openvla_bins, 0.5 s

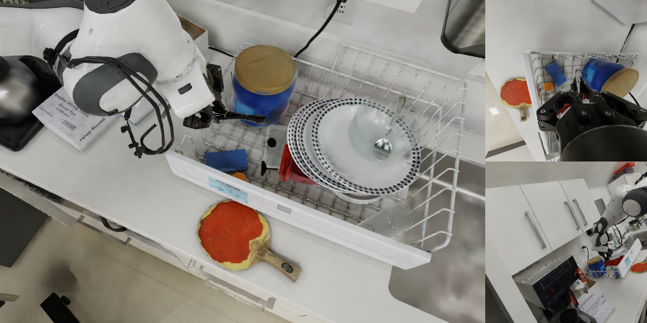R -57 -105 669, 26 26 93, 35 -92 16, 29. Camera 718, 1 -47 -88

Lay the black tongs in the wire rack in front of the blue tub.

146 144 197 128 128 128 0
